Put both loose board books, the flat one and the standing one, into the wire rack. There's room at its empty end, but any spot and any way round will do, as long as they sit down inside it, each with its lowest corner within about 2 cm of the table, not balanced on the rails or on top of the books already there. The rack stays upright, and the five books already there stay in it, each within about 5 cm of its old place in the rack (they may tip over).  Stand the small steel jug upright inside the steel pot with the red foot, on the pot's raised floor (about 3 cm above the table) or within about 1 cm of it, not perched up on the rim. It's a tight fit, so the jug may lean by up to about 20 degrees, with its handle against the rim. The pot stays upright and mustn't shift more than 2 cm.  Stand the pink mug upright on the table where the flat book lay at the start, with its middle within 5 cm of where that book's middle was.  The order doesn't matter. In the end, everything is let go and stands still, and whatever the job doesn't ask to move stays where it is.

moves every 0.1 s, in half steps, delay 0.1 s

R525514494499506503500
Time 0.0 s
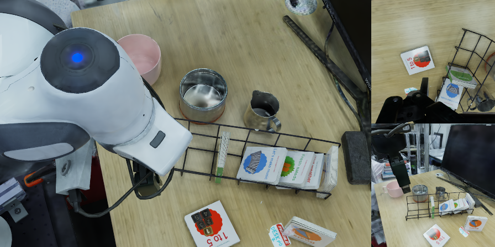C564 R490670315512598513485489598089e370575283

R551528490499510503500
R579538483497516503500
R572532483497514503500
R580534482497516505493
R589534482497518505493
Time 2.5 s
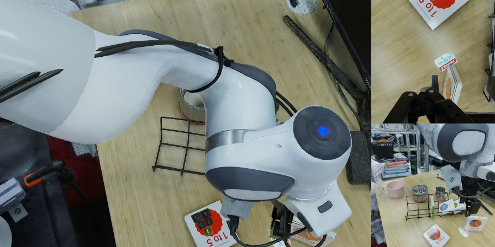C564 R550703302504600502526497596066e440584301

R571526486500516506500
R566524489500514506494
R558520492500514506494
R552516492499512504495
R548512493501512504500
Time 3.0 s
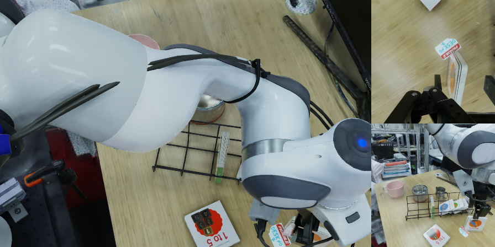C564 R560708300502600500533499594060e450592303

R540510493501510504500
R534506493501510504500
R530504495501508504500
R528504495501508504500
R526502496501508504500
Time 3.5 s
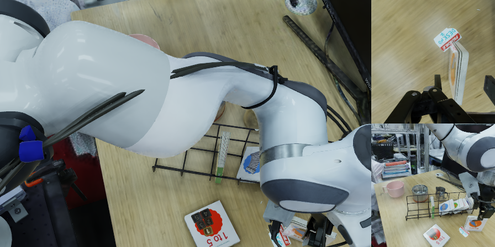C564 R565711299501600499536500593060e454597303

R526502496501508504500
R520500498501508504500
R515498500503506503500
R510496499
R506494500
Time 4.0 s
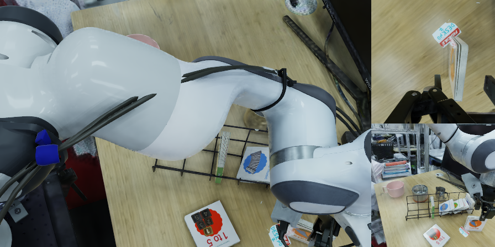C564 R568712298501600499538501593060e457600303

R506492498
R504492501
R504494499
R504498499
hold
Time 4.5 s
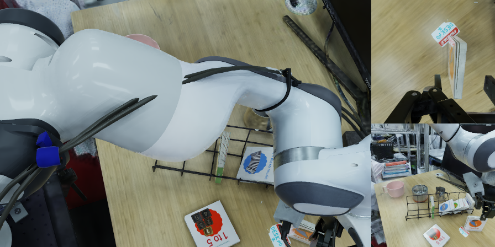C564 R568711298500600500539500592060e457600303

hold
hold
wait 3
R497516503
R497532505499498498500
R497542505
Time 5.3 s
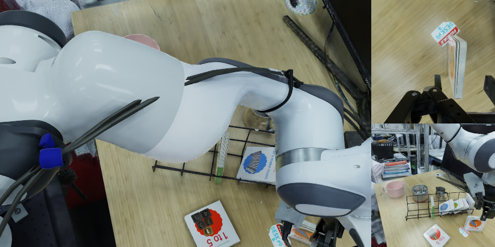C564 R568712298499600500539500592060e458601303

R499536504
R502534506
R504528507
R505526509
R505524509
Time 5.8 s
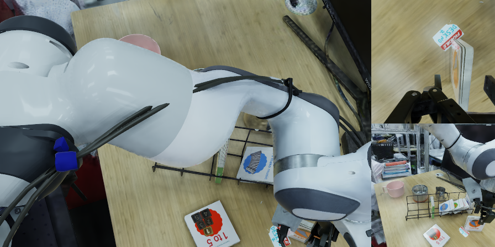C564 R568718298498600500540501592060e460603303

R504524507
R504522507
R504520507
R504520507501496496500
R504514507501496496460
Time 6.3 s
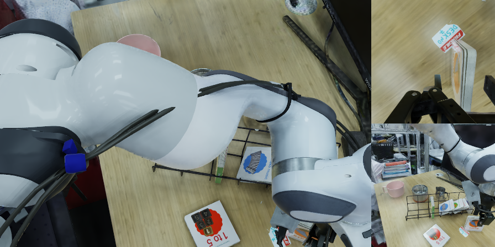C564 R567722298497600500540501592060e461605303

R504510507500496494460
R506506506500496494460
R506504506500496494460
R506504506500496494462
R506504506500496494471
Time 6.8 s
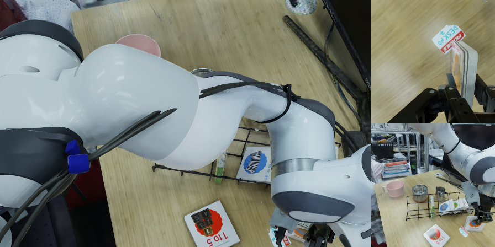C564 R568723298498600500539501592019e461605303

R501504504501496496480
R499504503499498498483
R496504501499498498483
R494504502500498500483
R494504502
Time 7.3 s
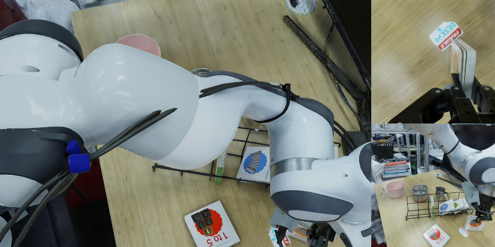C564 R569723299500600500539500592017e461605304

R494504500
R494504500
R494504500
R494504500
R494504500
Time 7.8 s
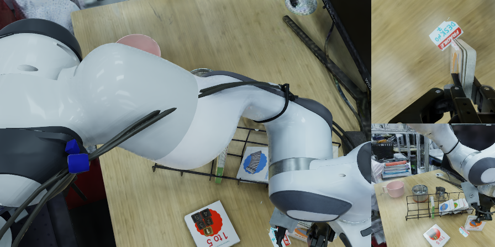C564 R569723299500600500538500592017e460604304

R494504500
R494504500
R494504500
R494504500
R494504500
R494504500
R494504500
R494504500
R494504500
R494504500
R494504500
R483474507
R472444517501498502490
R445414539501496502490
R423386554500492500490
R403370563498492501490
R417394543
R410396542499498503490
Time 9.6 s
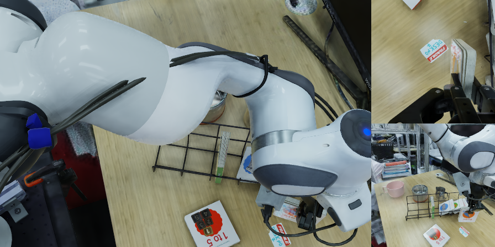C564 R559710310501600501532499595017e450594305

R403398540497498503490
R396392548497498503490
R387384560497498503490
R380382564497498503490
R388396555497498503490
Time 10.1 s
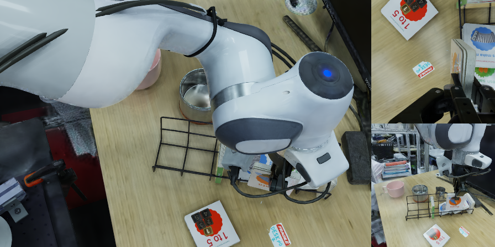C564 R545697321501600501527499596017e436583305

R399410545499500503490
R409422536499500503490
R435440519
R437450520496502501490
R435454525
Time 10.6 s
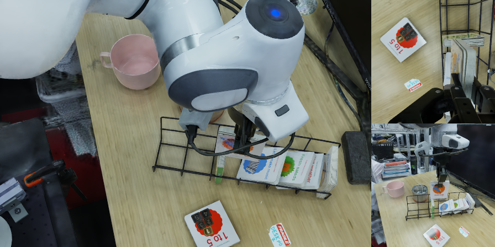C564 R528685333501600502522498598017e420575302

R425456535494502502490
R441458525
R439474526496502501490
R439490526
R435506532496502501490
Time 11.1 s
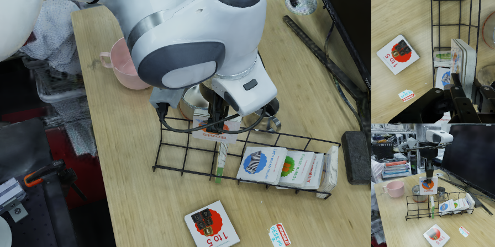C564 R517683341500600501519499598017e413573301

R454500521
R469518516
R480534511499504496490
R484548509499502496490
R490540509
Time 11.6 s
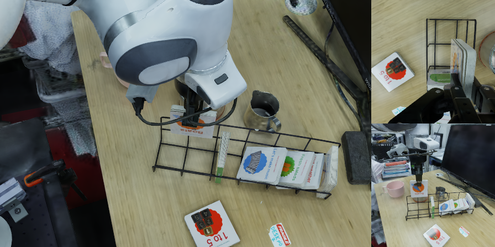C564 R506692346498600501516500599017e410572301

R501538508
R510532505499504496490
R516530503
R518526503
R518520505499504498490
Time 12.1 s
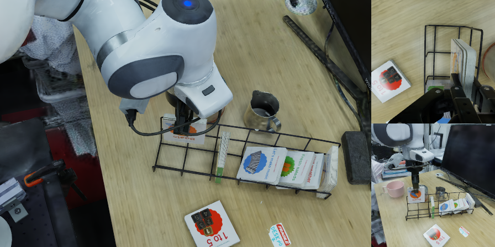C564 R503701347499600501514500599017e412573302

R518512505
R520508504
R520504504
R520504504499504498490
R519506507
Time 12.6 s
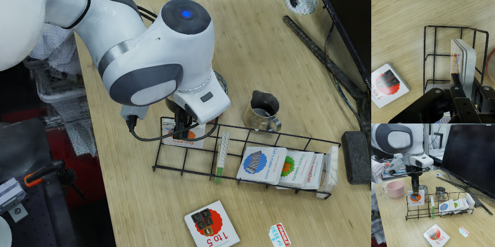C564 R503706347499600500514500599017e415574304

R519502507
R520496504
R520490504
R522486503
R522486503
